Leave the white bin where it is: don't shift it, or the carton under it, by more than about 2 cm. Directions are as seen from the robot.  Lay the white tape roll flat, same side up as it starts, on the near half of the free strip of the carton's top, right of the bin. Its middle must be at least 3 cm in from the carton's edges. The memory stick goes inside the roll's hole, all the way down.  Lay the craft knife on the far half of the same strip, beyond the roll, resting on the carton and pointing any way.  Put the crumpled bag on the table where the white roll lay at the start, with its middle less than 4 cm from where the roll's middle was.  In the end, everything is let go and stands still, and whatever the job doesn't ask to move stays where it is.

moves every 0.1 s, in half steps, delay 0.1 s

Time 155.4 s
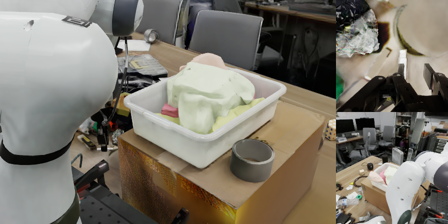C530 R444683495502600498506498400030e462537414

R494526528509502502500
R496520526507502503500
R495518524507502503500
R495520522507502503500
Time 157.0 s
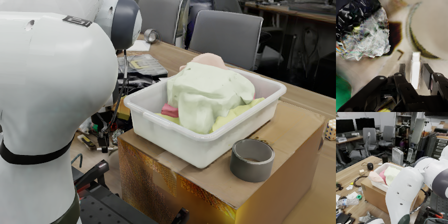C530 R444686499502600501506501400017e461543413

R501500494498500500483
R501500494498500500487
R501500494498500500487
R501500496498500500487
R501500494
R501500496
R501500494
R501500496
R501500496
R501500496
R501468494
R501436494
R502386489
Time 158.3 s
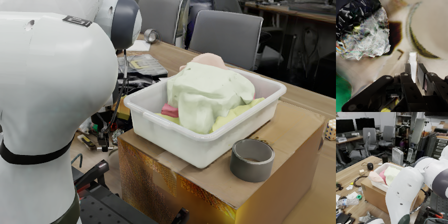C530 R444685499502600501506501400013e461540413

R506340488
R510302479500504500490
R512282464
R518276445496510499490
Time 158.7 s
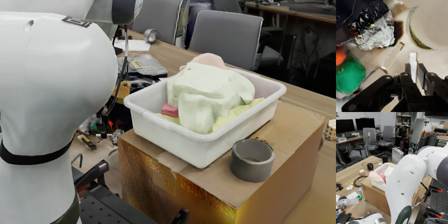C530 R444665501501600503505503400013e463524412

R520278428494514499490
R525282414494518499490
R527288405494522499490
R532294396494524499490
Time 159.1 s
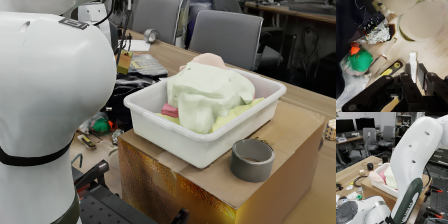C530 R448636496501600503497503400013e466499403

R535298391496526499490
R539302386496528499490
R543306381498530498490
R555316374498530498490
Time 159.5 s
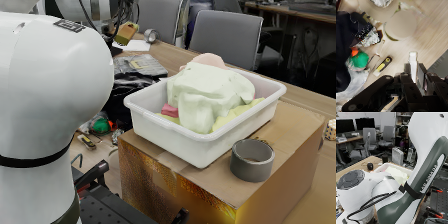C530 R453610484500600501484501401013e467478386

R564326368498530498490
R579342361500530498490
R588354357500530498490
R599374352500528498490
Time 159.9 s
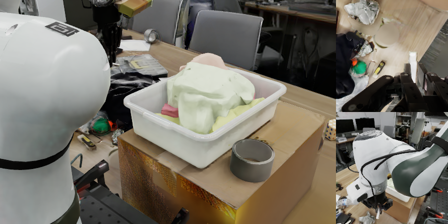C530 R464588468500600500467500406013e463464365

R607388348502528498490
R615408348502526498490
R619422349502526498490
R624440352502524498490
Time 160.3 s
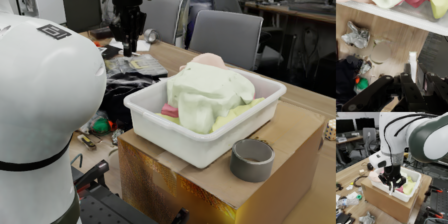C530 R482576448500600499451499413013e457457346

R625452356502522498490
R624464361504520499490
R625472365504520499490
R626476368504516499490
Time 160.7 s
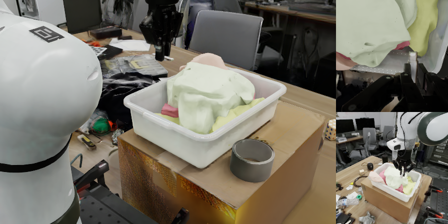C530 R503573427501600499440500420013e453456333

R628480370502514500490
R631484373502508498490
R633488375501504496490
R628502386
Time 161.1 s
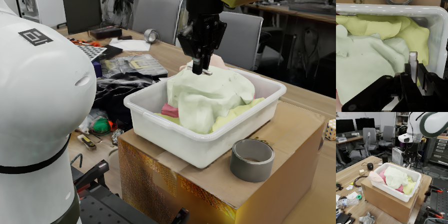C530 R523573408499600500433499426013e452456328

R622514398
R608536424501494494490
R596554445499494494490
R575566468499494494490
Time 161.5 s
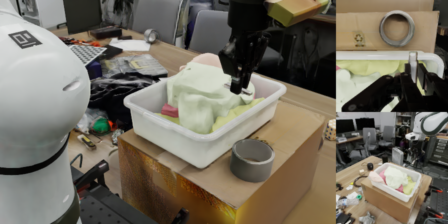C530 R538578393499600501431500427013e456456329

R560568484499492494490
R544544496499492494490
R533520503499492496490
R526498504501494496490
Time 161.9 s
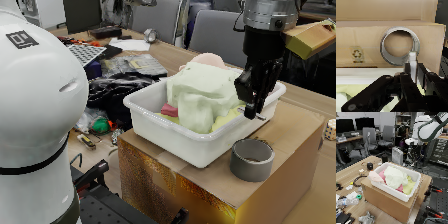C530 R543589390498600499432498427013e463456334

R526484506503494493490
R527480508503494493490
R526480506503494493490
R521482503501496496490
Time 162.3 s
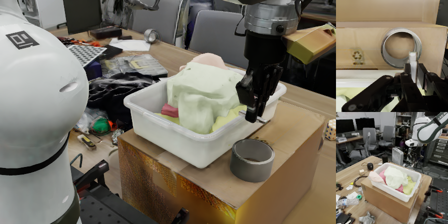C530 R544588391499600500433500426013e464456335

R515488501
R506494499
hold
R496500499
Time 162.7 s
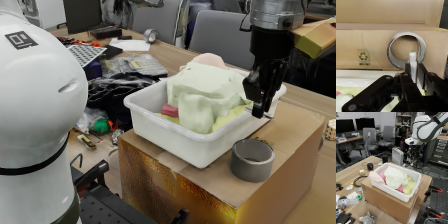C530 R546587391501600501434501425013e464456335

R496500499
R496500499
R496500499
R494500499
R496500499
R496500499
R496500499
R496500499
R496500499
R495500497
hold
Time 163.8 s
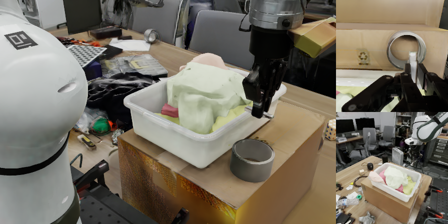C530 R546587391501600500434501425013e464456335

hold
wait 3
R500532500
R502564502
R505596503
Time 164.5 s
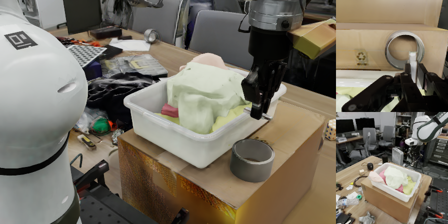C530 R545589390500600500434500425013e466456337

R512620506
R514626509
R515622511
R515606513
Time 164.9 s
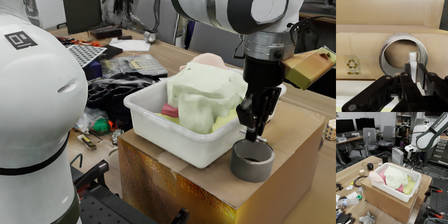C530 R544604389500600498433499426013e473458343

R515594513
R517576512
R519562512505498497490
R521542512505498497490
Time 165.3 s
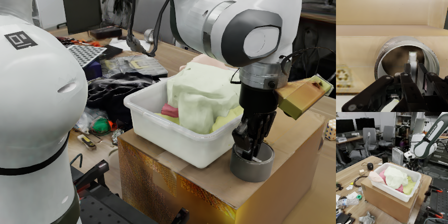C530 R544615389499600498433499426013e481462350

R521526512503498497490
R523516511
R523512511503498497490
R521512510503498497490
